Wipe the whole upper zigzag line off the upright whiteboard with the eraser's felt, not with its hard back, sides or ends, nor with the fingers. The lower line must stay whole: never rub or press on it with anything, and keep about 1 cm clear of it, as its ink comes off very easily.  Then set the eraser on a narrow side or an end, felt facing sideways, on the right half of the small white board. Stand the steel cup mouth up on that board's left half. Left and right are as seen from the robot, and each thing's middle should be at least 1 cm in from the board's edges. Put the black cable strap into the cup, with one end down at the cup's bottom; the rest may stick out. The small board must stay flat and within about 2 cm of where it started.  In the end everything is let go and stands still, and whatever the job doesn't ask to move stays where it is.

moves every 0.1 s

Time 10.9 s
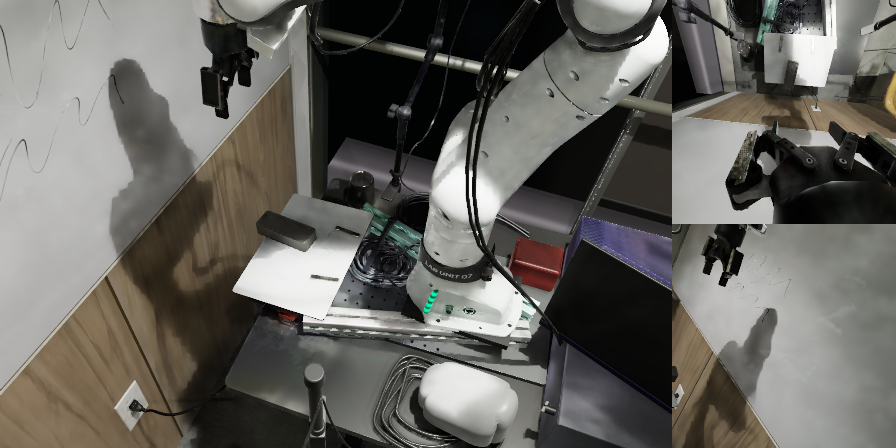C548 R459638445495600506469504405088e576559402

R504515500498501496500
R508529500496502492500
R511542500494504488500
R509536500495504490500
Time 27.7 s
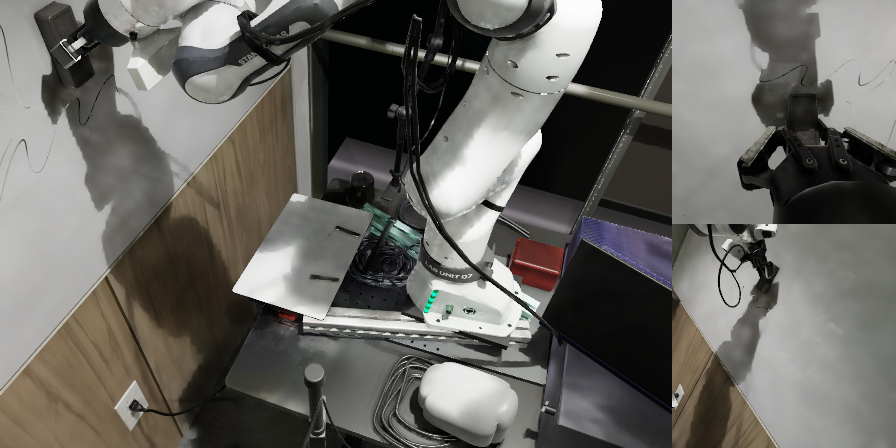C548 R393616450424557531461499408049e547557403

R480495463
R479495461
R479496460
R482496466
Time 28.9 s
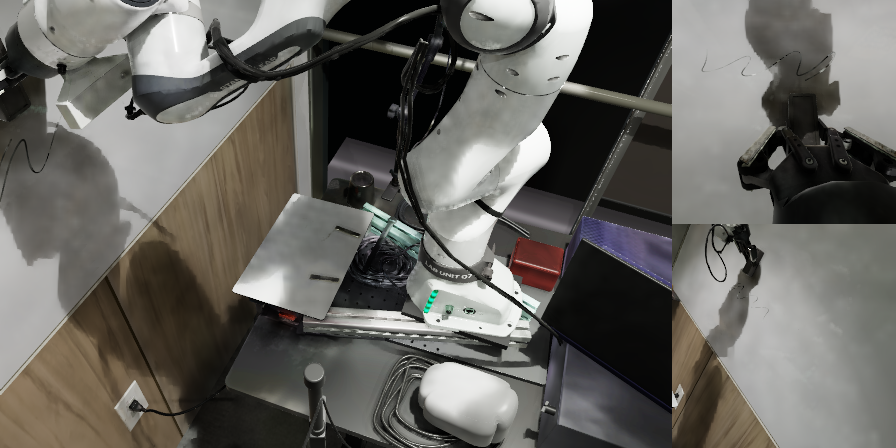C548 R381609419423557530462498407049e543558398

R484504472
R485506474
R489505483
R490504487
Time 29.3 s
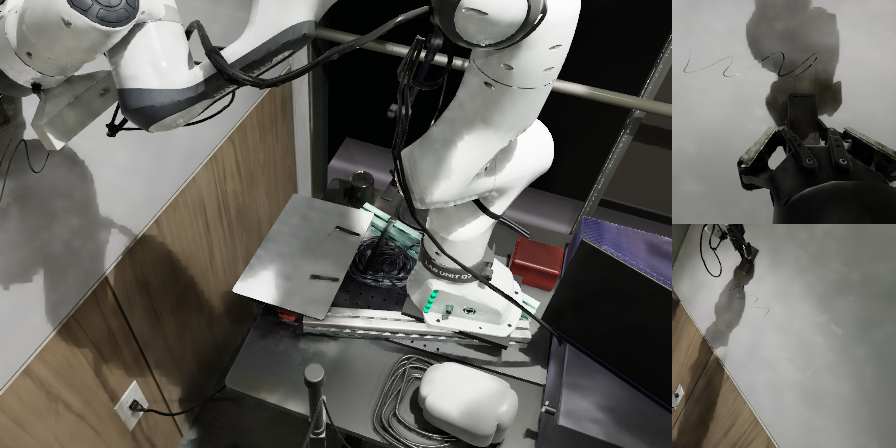C548 R377610410424557530462498408049e539558401

R492504490
R492504489
R492503490
R493502492
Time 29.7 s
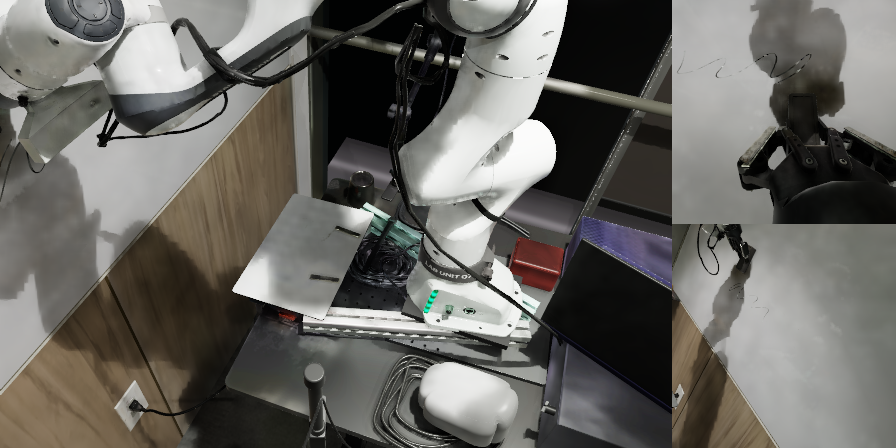C548 R375611406424557532461499408049e537559406

R494502495
R495501496
R495500495
R495500495
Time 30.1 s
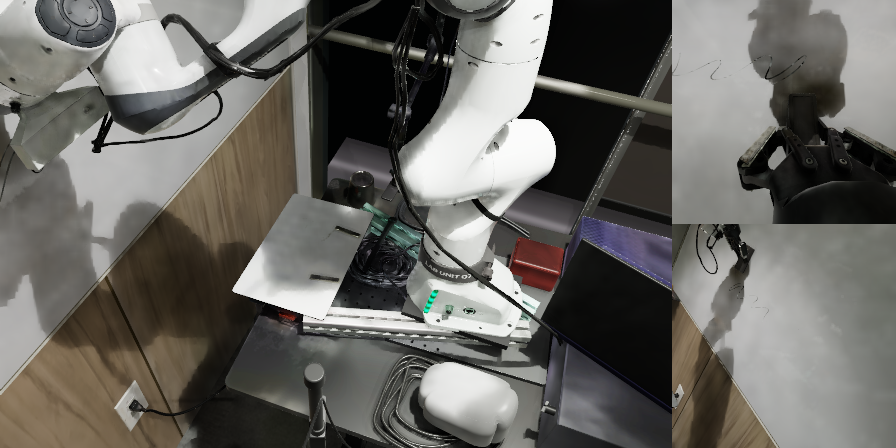C548 R374612403425558531461499408049e534559412

R496499497
R497498500
R498498502
R498498503503500502490
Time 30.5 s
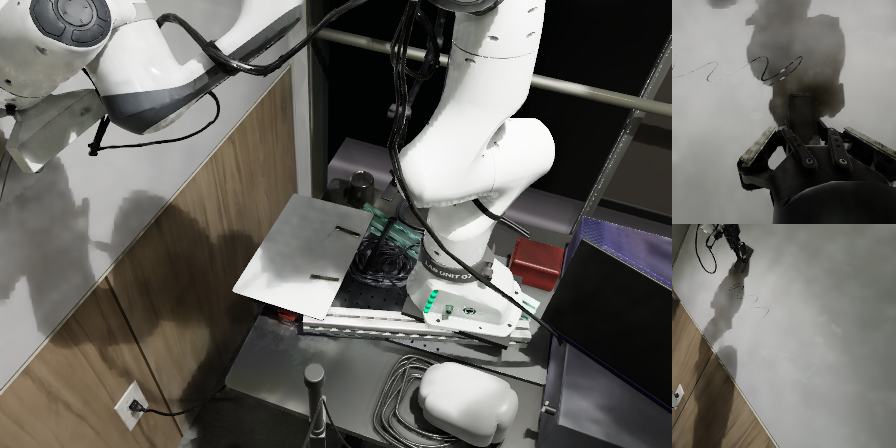C548 R373612402425559530461498408049e533560415

R498497504503500502490
R499497504503500502490
R499497504503500502490
R499497504503500502490
R499497504503500502490
R499497504503500502490
R499497504503500502490
R499497504503500502490
R499497504503500502490
R509498500503501501490
R513499502503502502490
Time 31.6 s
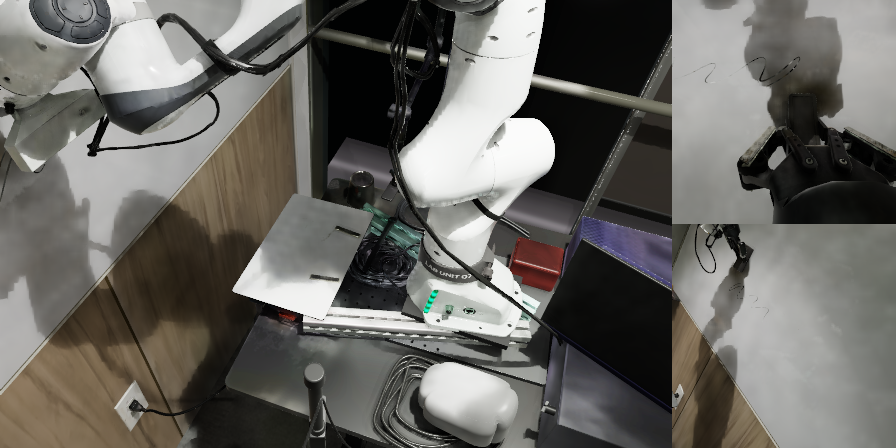C548 R373611401425560527462494408049e534560413

R528501501505504502490
R543509503509507501490
R541510504510507501490
R548509510510511502490
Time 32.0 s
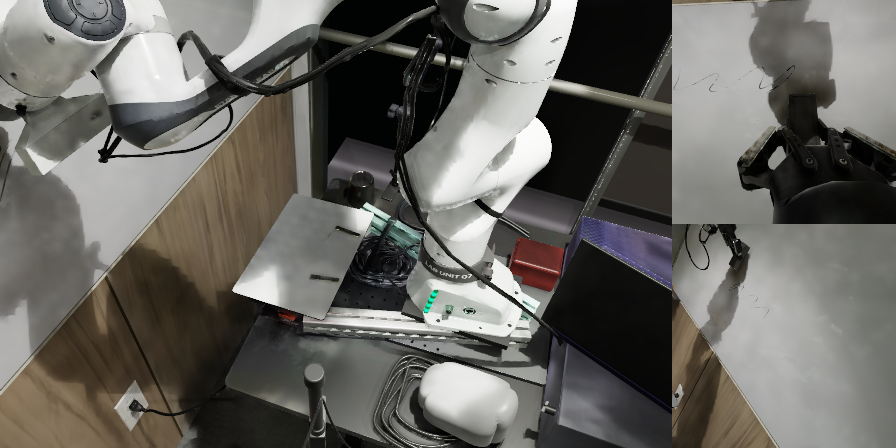C548 R379612398425561528460493408049e541558399

R553511517509514502490
R559518521508516501490
R550517520507513501490
R553518522507515501490
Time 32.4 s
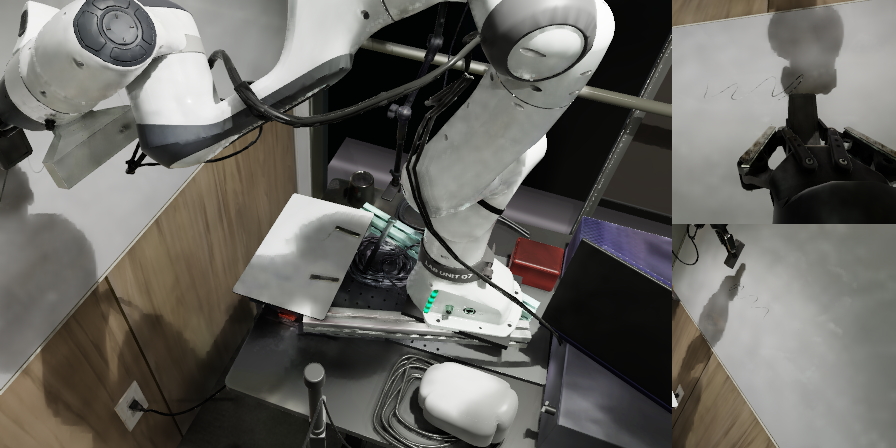C548 R389613399428560536453496412049e550559388

R556520523506517500490
R561523525505520499490
R552519523505517499490
R553519524506519500490
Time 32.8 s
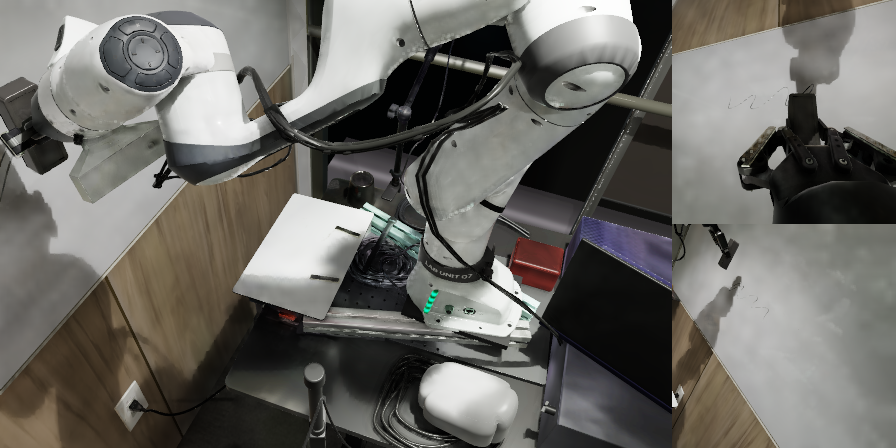C548 R400617400433560544443496418049e559562380

R556521527506521500490
R558524529505523499490
R560527531505523499490
R560529533505523500490
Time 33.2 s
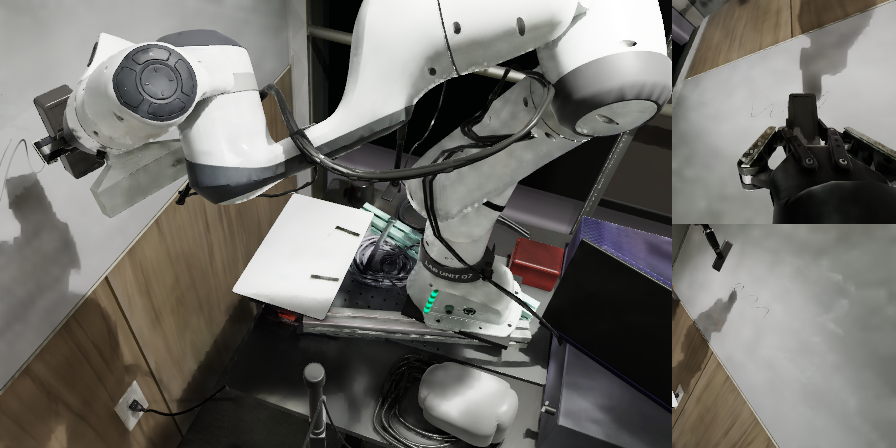C548 R410622403441562552432497427049e565564375

R560531535506523500490
R549525531506519500490
R548526532506518500490
R548528533506519500490
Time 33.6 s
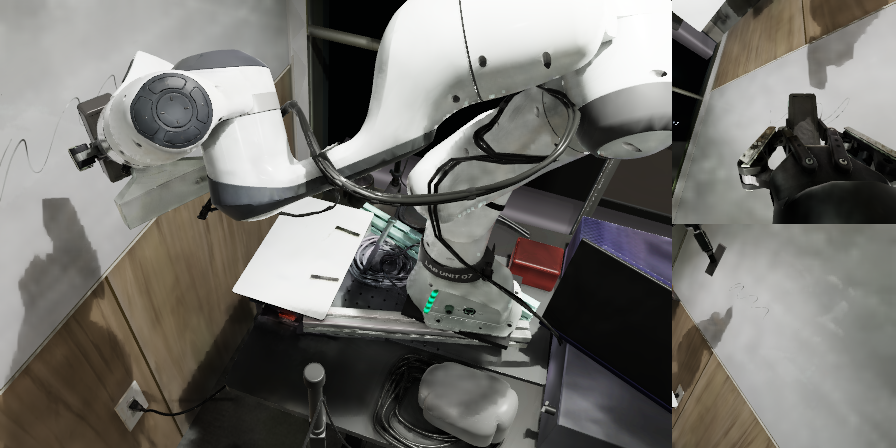C548 R422628408451562561421498439049e571568370

R551533535506520500490
R543528531506517500490
R544528532506517500490
R545530535506518500490
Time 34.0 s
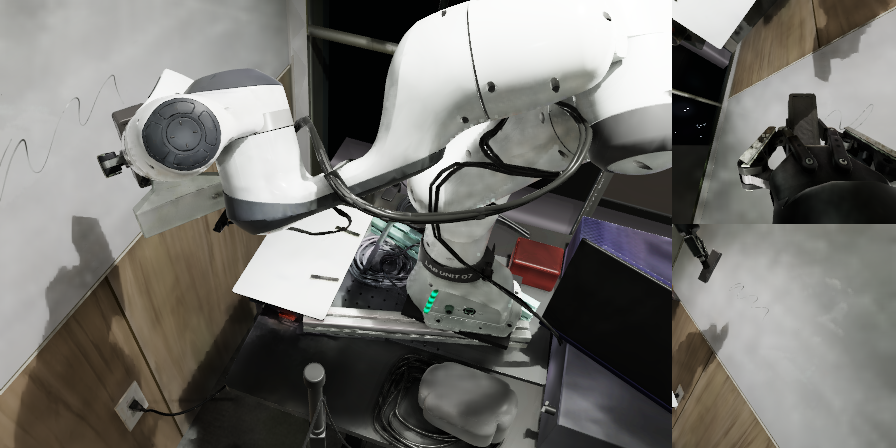C548 R430636412460563566414499449049e573570368

R549534537506519500490
R542527533507516500490
R542527535507516500490
R542529537507516500490
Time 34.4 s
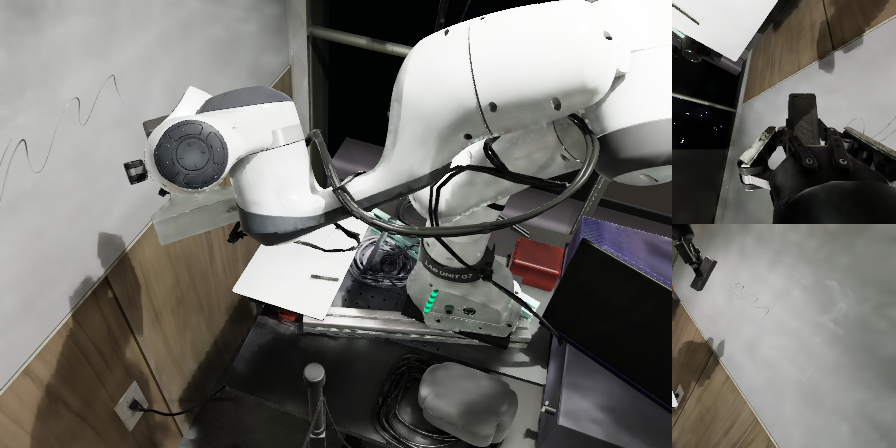C548 R438644417468564570409499458049e574571366

R545533540507518500490
R539526537507515500490
R539527539508515500490
R540528542508516500490
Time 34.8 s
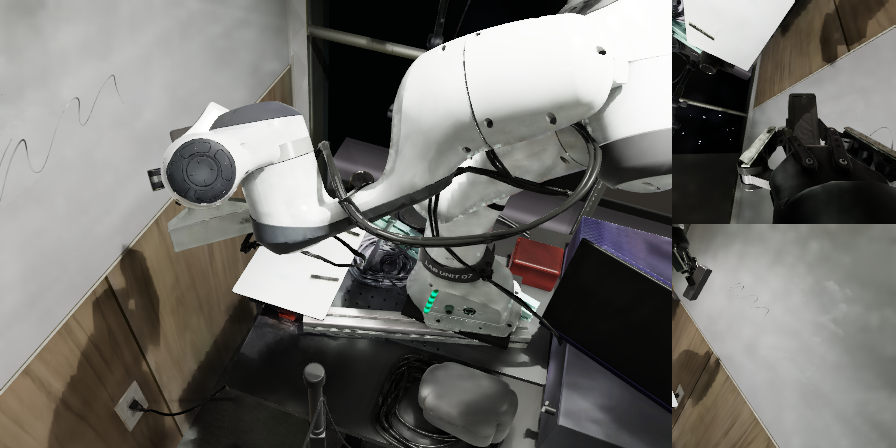C548 R445652421475565572406500467049e574572364

R543532545508517500490
R537525540508515500490
R538525541508516499490
R538527542508517499490
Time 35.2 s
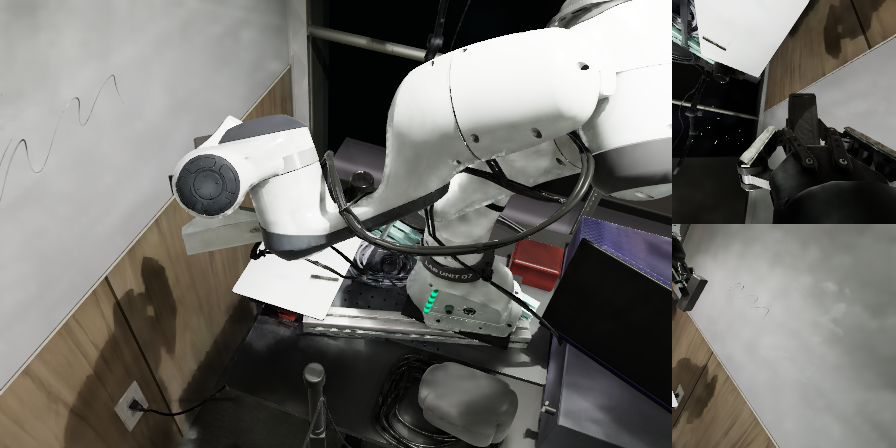C548 R452660426483565574403501477049e572573363

R542531544508518499490
R536525540507516499490
R538527540507516499490
R539529540506517499490
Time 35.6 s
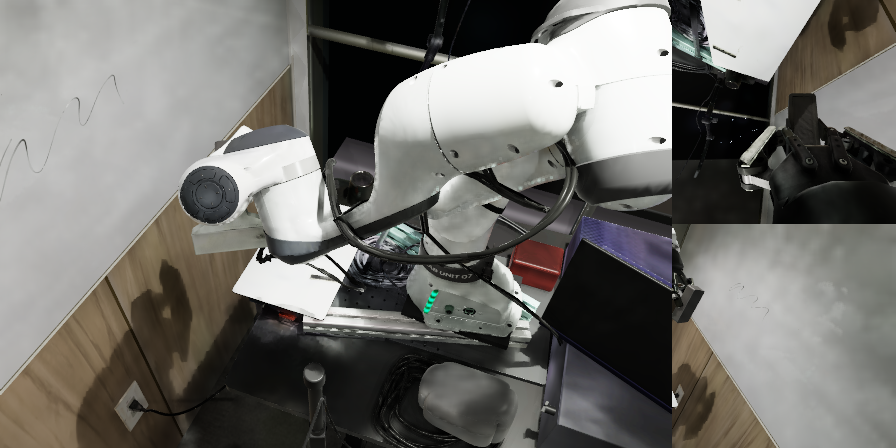C548 R458668433492564576401502488049e568574360

R542535542506519499490
R537529537506516498490
R537530537506516498490
R538532537505516498490
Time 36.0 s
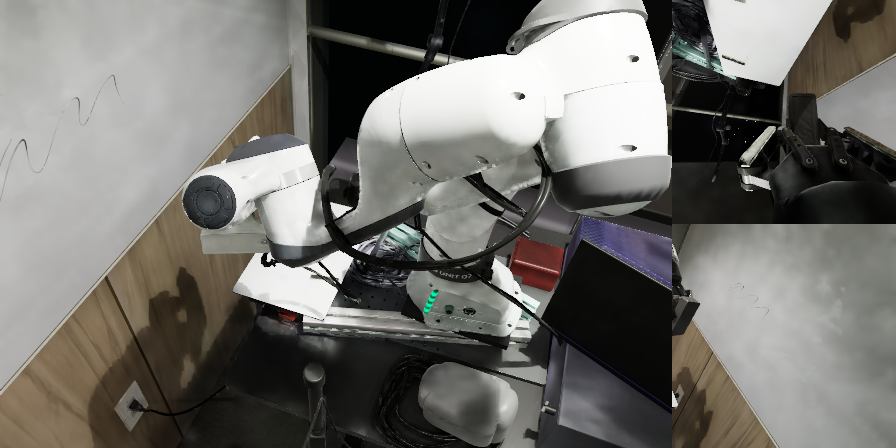C548 R464675438501564577400503499049e563574359

R542536540505518498490
R537529536505515498490
R537531536505515498490
R538533536505515499490
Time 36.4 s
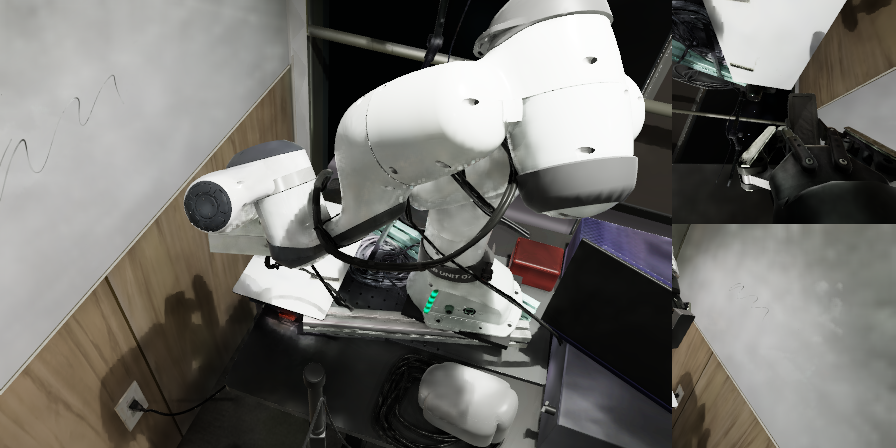C548 R471684444512563576401504513049e554574358

R541538538505517499490
R536531534505514499490
R532533530505511498490
R527534525504508499490
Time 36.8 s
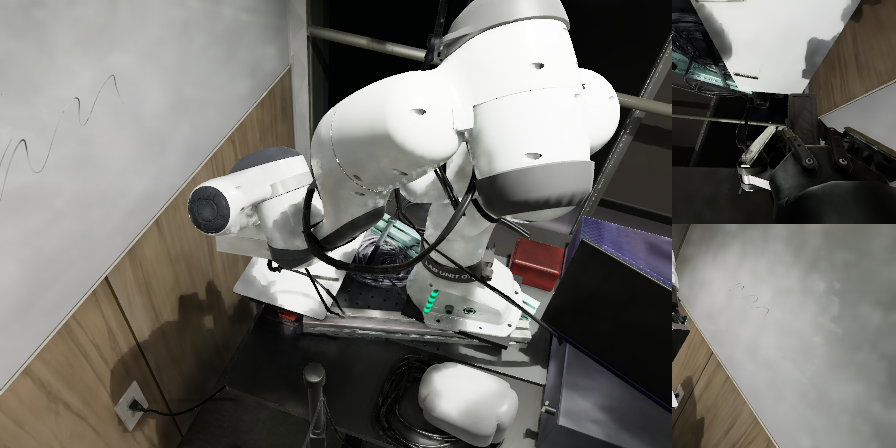C548 R476692449520563575403504523049e545575358

R526535522505507499490e463514494
R525532522505506498490
R524528521505506498490
R522522521505505498490
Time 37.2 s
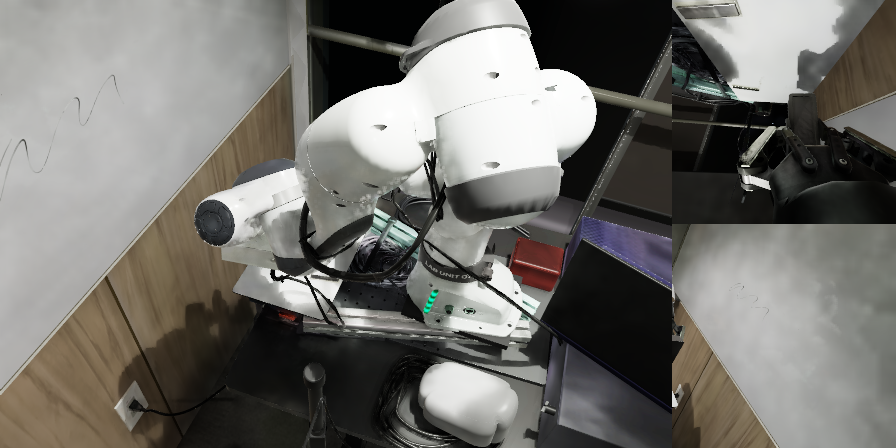C548 R478701450522564574403504525049e538577358

R520518520505505498490
R518515519505504498490
R518514519505504498490
R518514519505503498490
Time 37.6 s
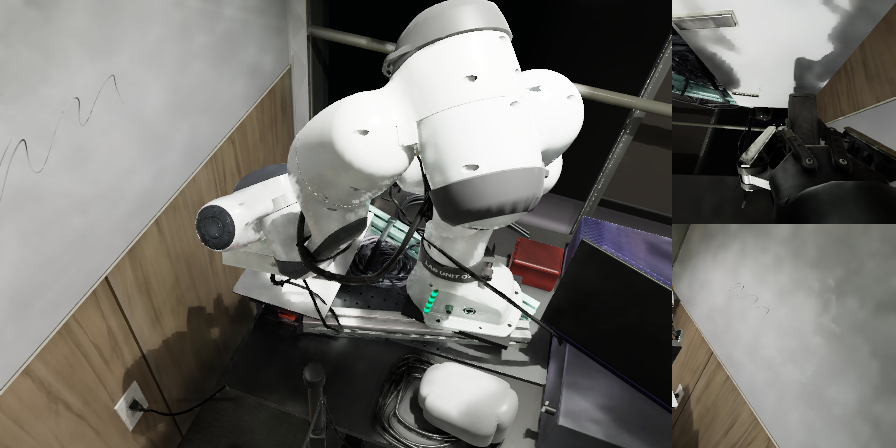C548 R478704450522564573404504526049e534578358

R519511519506503498490
R519511520506503497490
R519510520506503497490
R519509521506504498490
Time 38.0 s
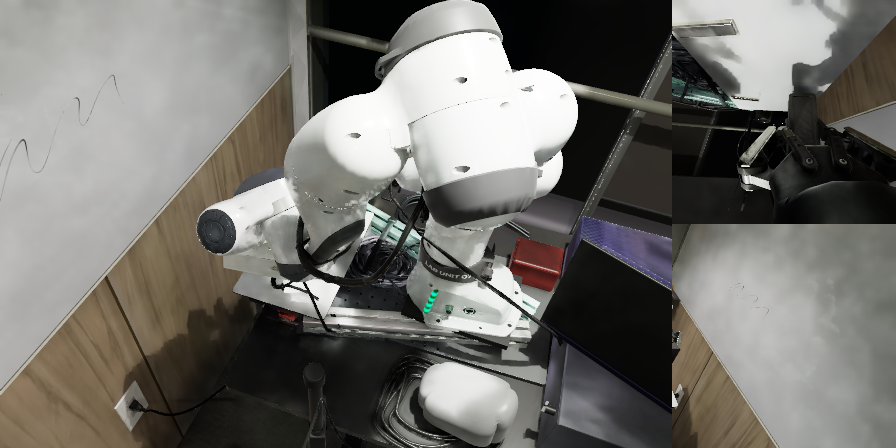C548 R478706449522565573403504526049e533579358

R519506522507504498490
R519505522507504498490
R519504521507503498490
R519504522507503497490
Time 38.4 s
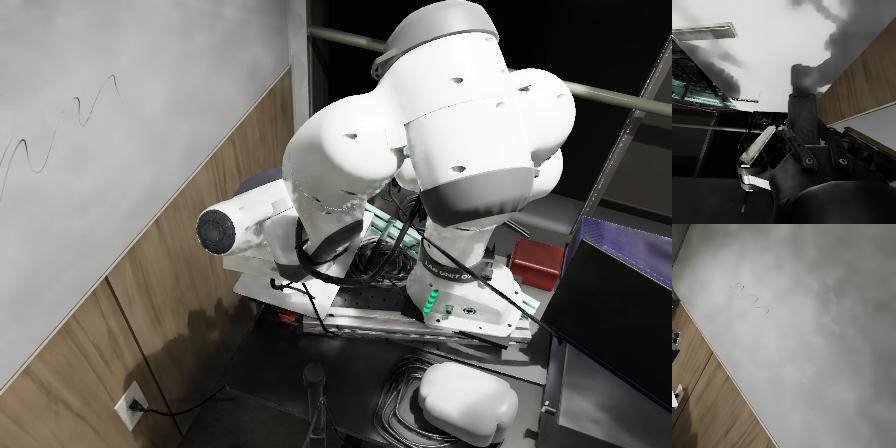C548 R478707449523565573404504527049e531579358

R519504522507503497490
R517503521506502498490
R513501516505501498490
R508499509504500499490
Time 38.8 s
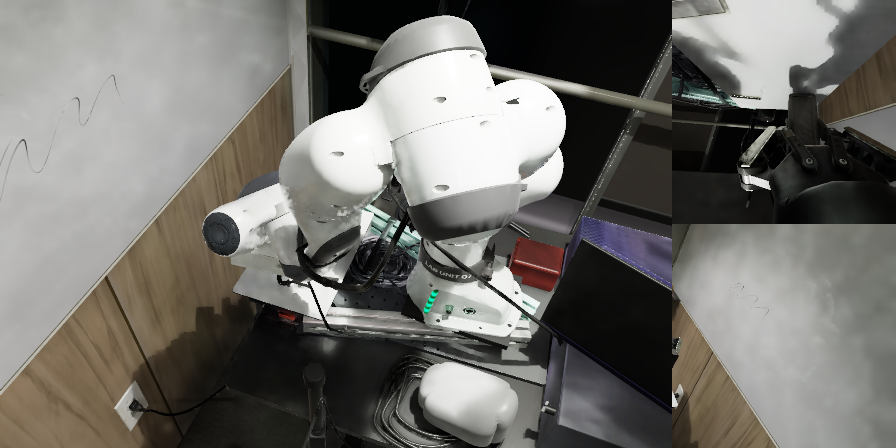C548 R482708454526561575405505530049e529582356

R503499503
hold
R499500498
R499500497
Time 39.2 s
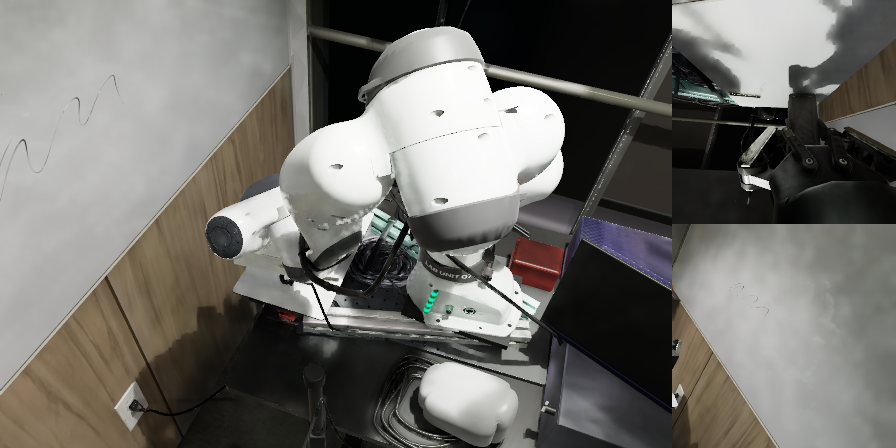C548 R483708455526559576404505529049e529584355

R500500497
R500499497
R500499497
R500499497
R500499498
hold
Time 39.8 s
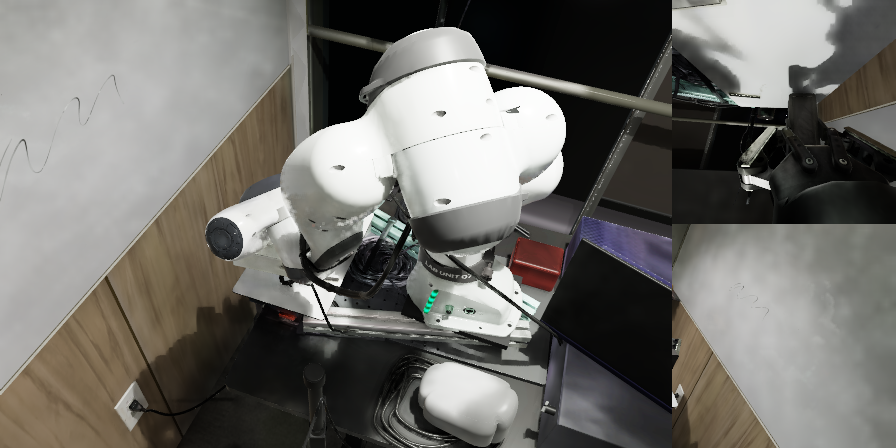C548 R482708455526559577404504529049e529584355

hold
hold
R502499500499501500522
R502500500499501500522
R502500500499500500522
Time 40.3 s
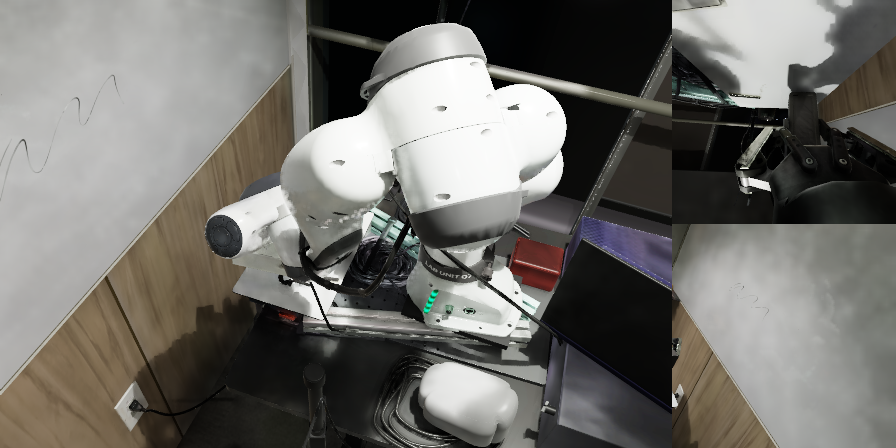C548 R483708455526560576404504529060e529583355

R501500500500500500515
R500500500500500499506
hold
hold
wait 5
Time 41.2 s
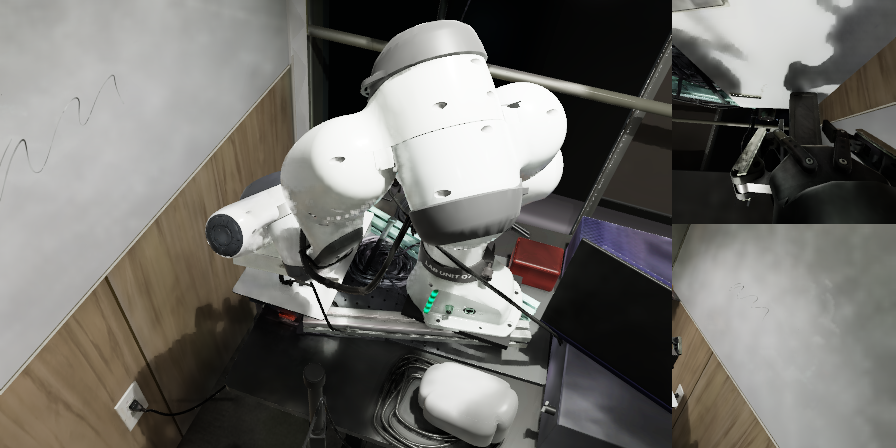C548 R483708455526560576404504529071e530582356

R496480488500500500517
R492460475500500500517
R492452473492497498514
R496455473483495496505
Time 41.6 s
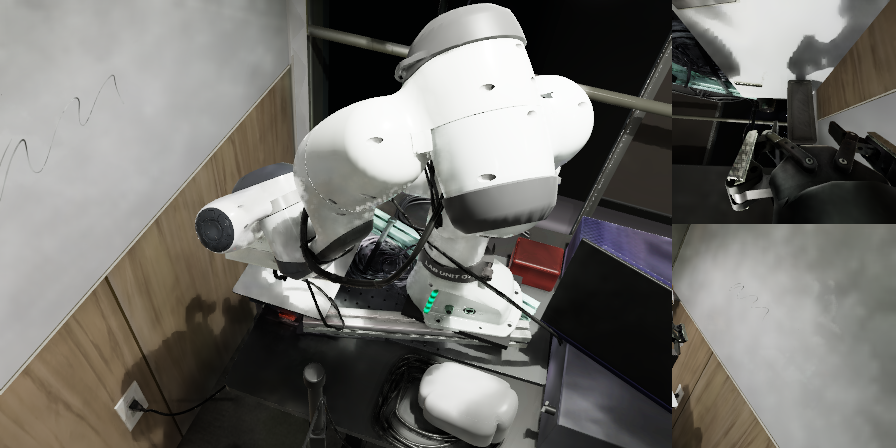C548 R481699452525559577404504529088e537579356

R504462482475494493500
R512468491471494491500
R516475496470493490500
R516478496470493491500
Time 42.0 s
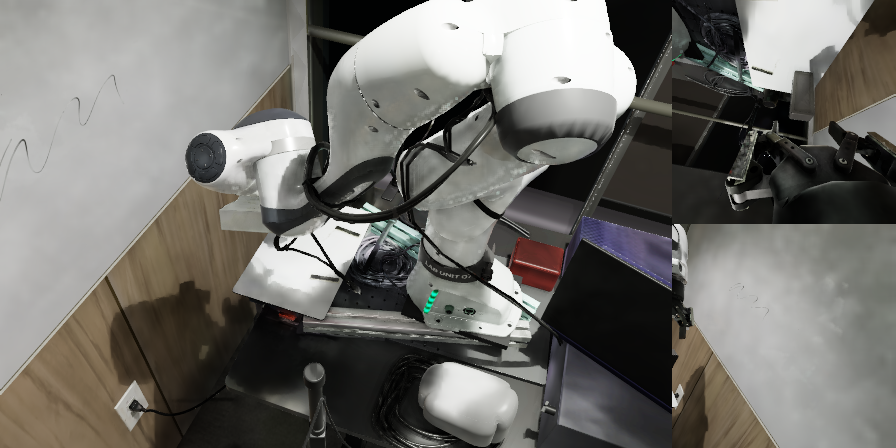C548 R481684449526575561403517520088e554567370

R515482498470492491500
R513483500471492492500
R513486505471492493500
R511488509471492493500
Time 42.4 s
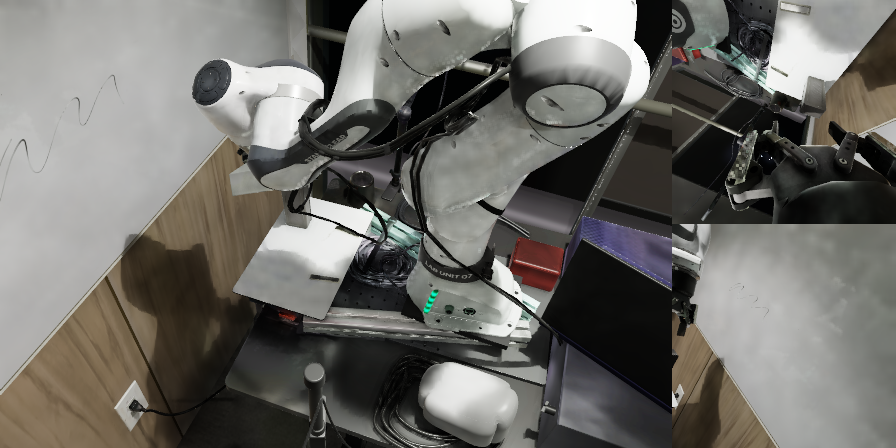C548 R486679452529586541405529507088e559563378

R511493514470492494500
R511497517470492494500
R511503520470493494500
R511507524470493494500
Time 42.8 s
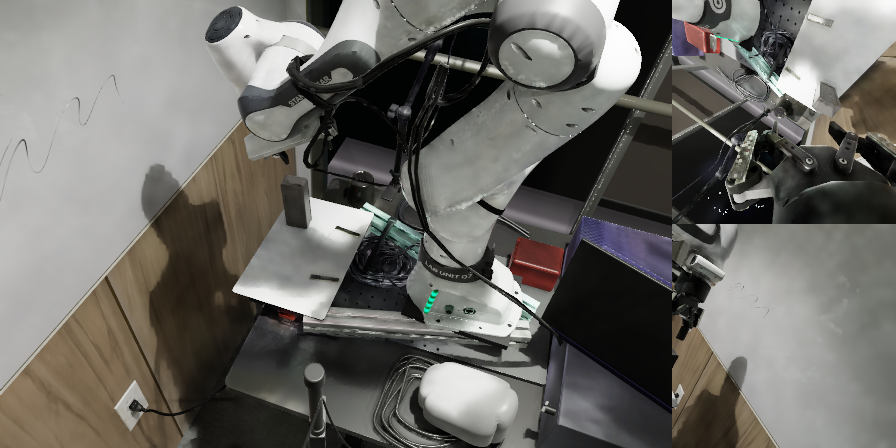C548 R491678459534592520407536491088e557559387

R511510527469493494500
R510511529469494494500
R509512530469494494500
R508513531469494494500
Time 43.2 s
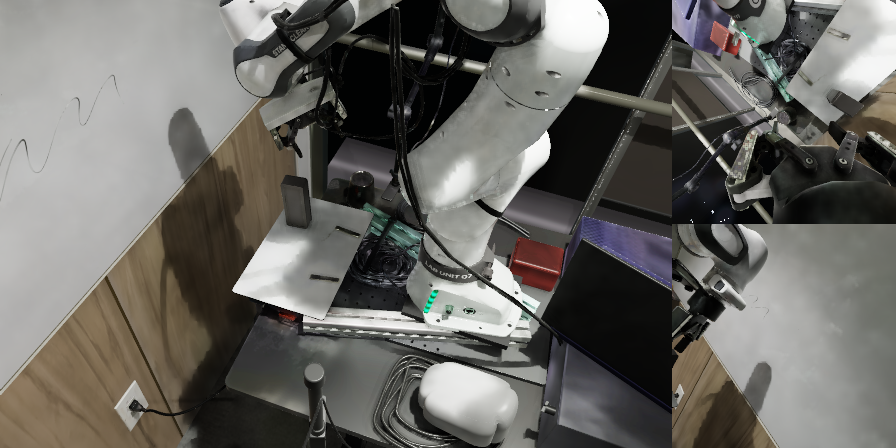C548 R497680468540592496411537474088e550557403

R507515530470493493500
R507517530471493493500
R507520528471492493500
R507523527471493494500
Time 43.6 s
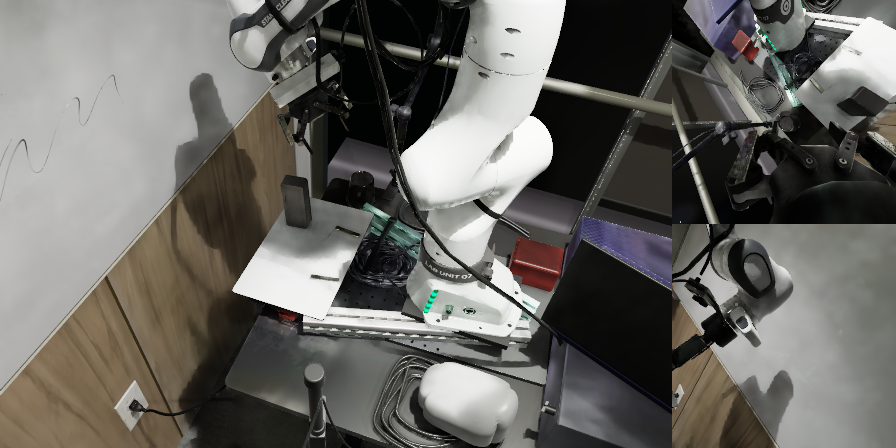C548 R502685475548584475416535458088e542559424

R506526526471493494500
R506528525471493494500
R505531522471493494500
R505534520471493494500
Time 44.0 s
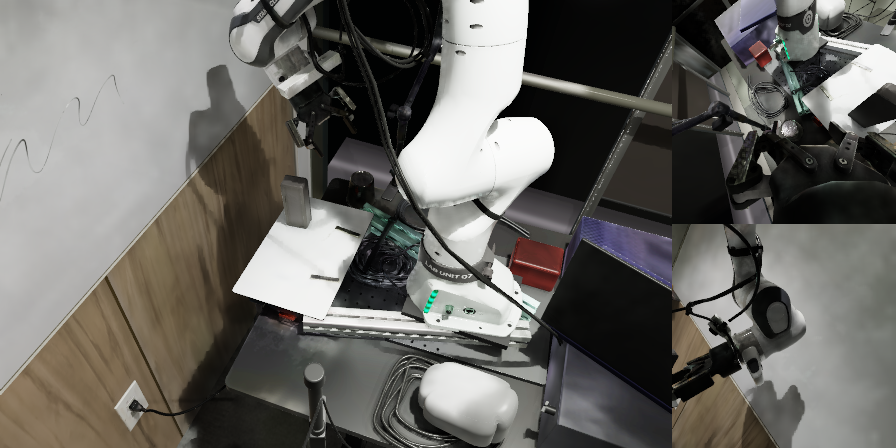C548 R507693481556571457422527443088e535568445

R504536519471493494500e469556568
R504537519471494494500e468561563
R500527515480496496500
R499525514482495496500
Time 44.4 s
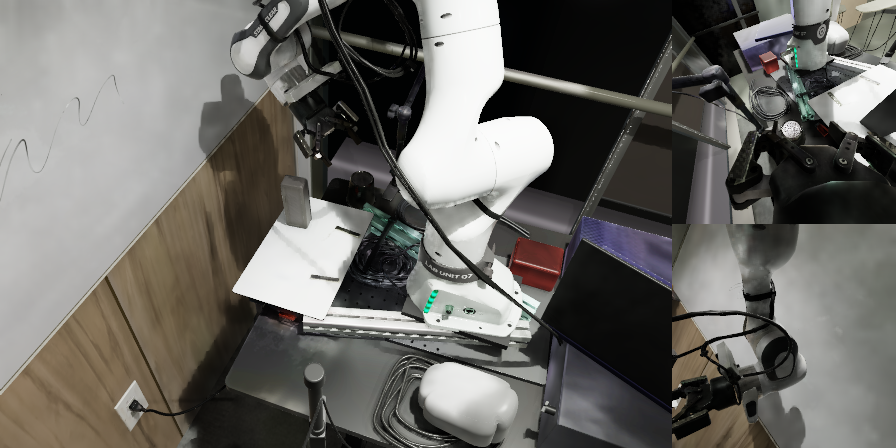C548 R511703485562555444426516434088e529582462

R498521513483495496500
R499517512484494496500
R497514511488496497500
R497513510490497498500
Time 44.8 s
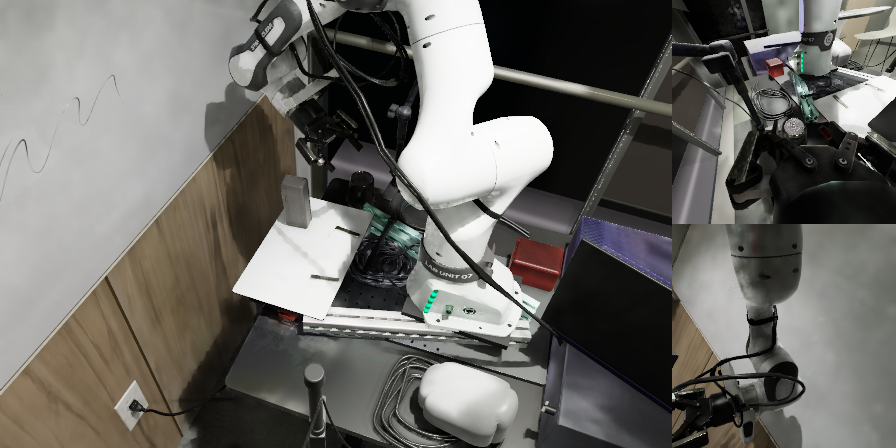C548 R512707487566545440430510430088e525592469

R497511509491497498500
R497509508491497499500
R497509508492497499500
R497509507492497499500
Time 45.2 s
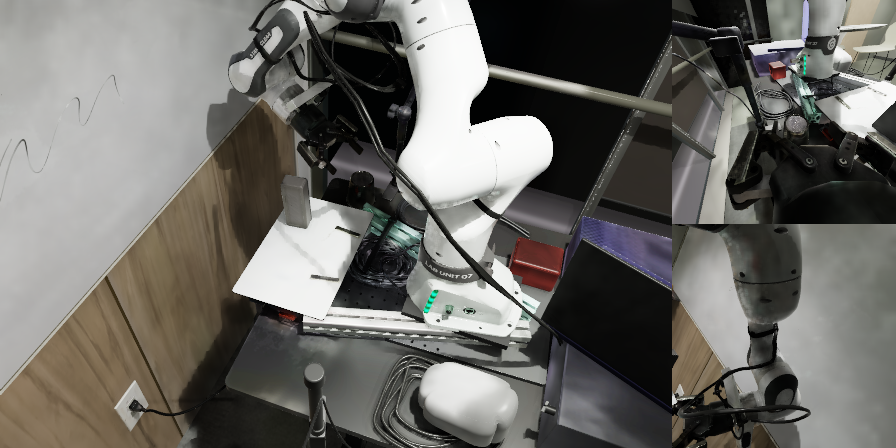C548 R513711488568538438431505427088e523599473

R498509507492497498500
R498510507493497498500
R497508506494498499500
R496506505496499500500
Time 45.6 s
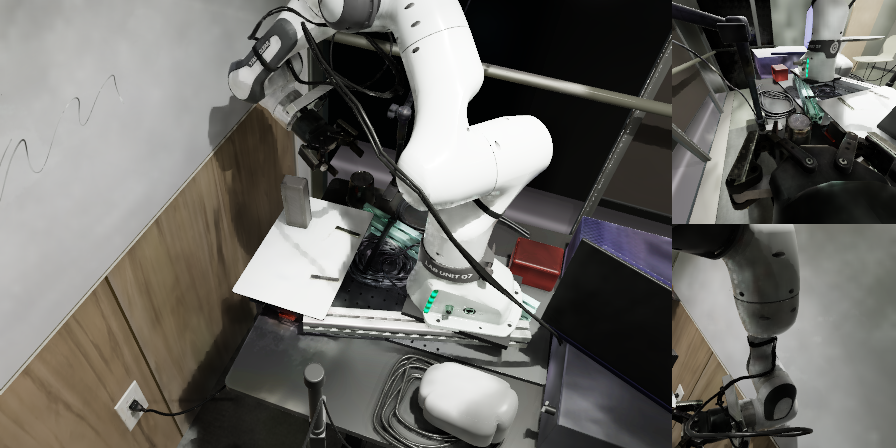C548 R514713489570533437433501426088e521604475

R496502504
R496500504
R496499504
R496499503
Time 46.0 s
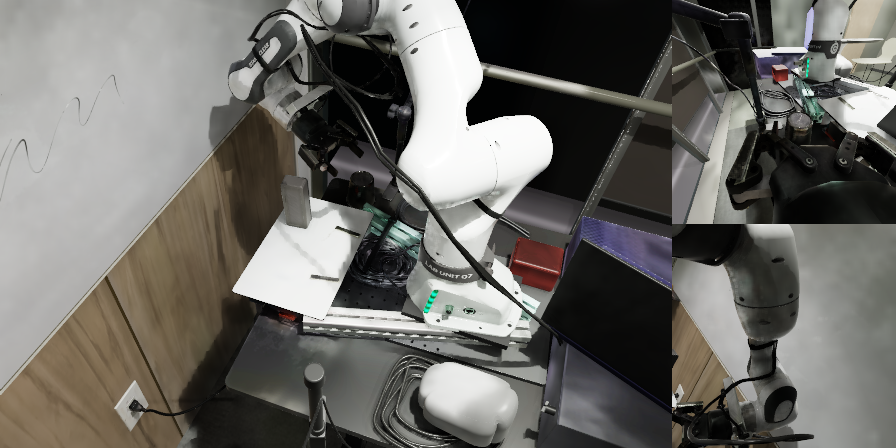C548 R513714490570532437433501426088e521606476

R496500502
R497500500
R498501499
R499501498
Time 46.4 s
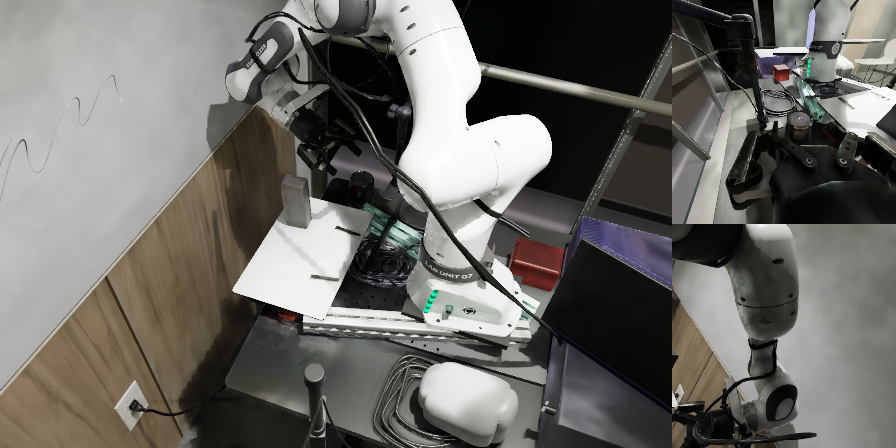C548 R513714491571532438434500425088e520606475

hold
hold
hold
hold
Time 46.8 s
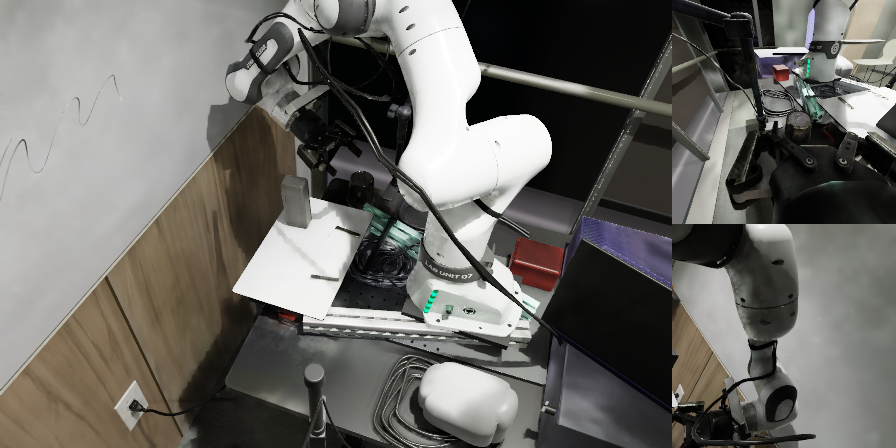C548 R513714490571532437434500425088e520607475

hold
hold
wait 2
R507510494495500494500
R514520488490500489500
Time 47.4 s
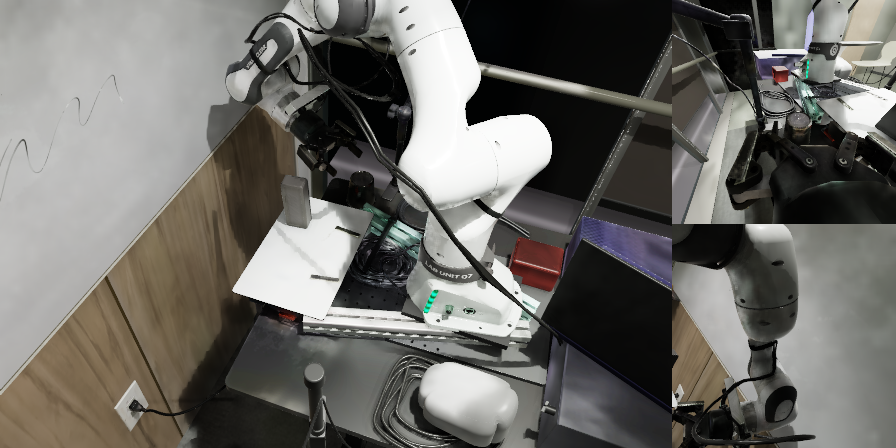C548 R513714489571529436433500426088e519609476

R520532483486500484500
R523542481484499481500
R520537484489499486500
R516529488494498491500
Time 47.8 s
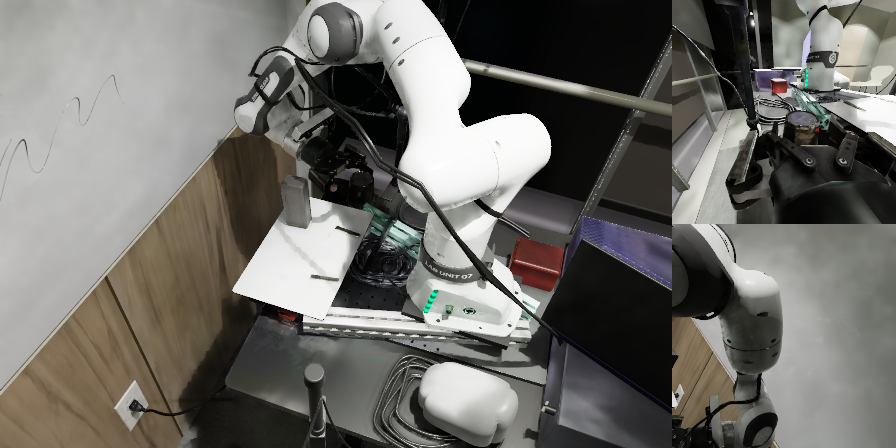C548 R520723482573509432432499427088e517622479

R509514496498498496491
R503502503501498498491
R500496507502498499494
R500496506502497499500
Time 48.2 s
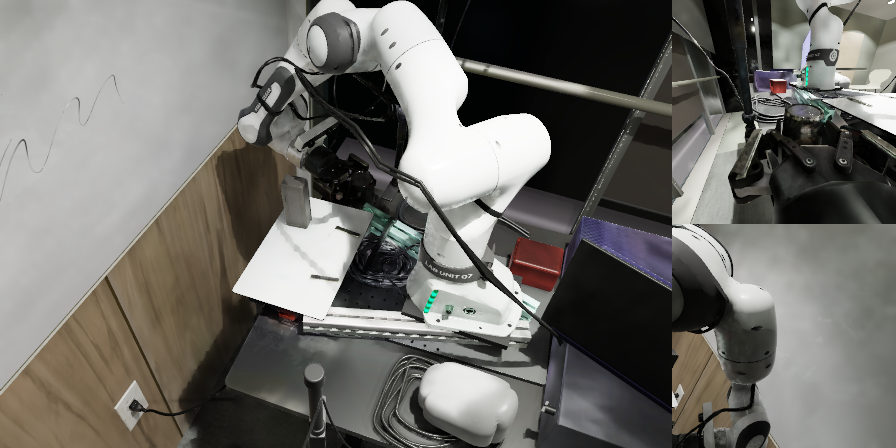C548 R522726481573506432432498427079e516626479

R501497504502497499500
R502497503501497499500
R502498502
R501498502
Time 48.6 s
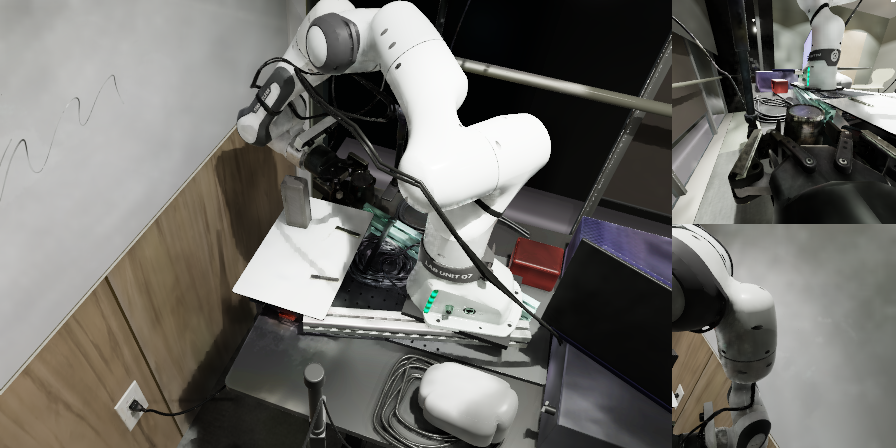C548 R522726482574506433433499426079e516626479

R501498501
hold
R501498500501500500460
R501499499500500500460
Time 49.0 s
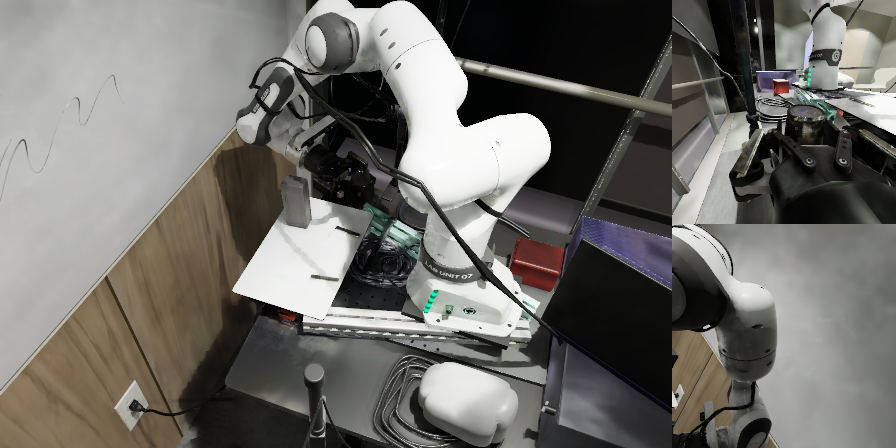C548 R522726482575507434434500425071e515626479

R501499499500501500460
R501500498500501500460
R501500498500501500460
R501500498500501500460
